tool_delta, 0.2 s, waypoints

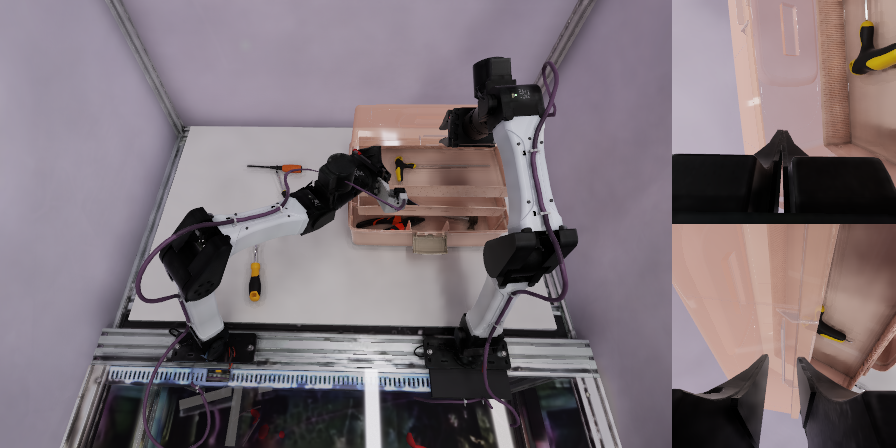R 246 616 615, 2 83 55, -1 55 -83, 27. L 92 652 602, 72 12 68, -9 99 -9, 0. Camera 944, -1 85 52, 100 1 0

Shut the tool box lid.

R501498501501500500499 L500500500
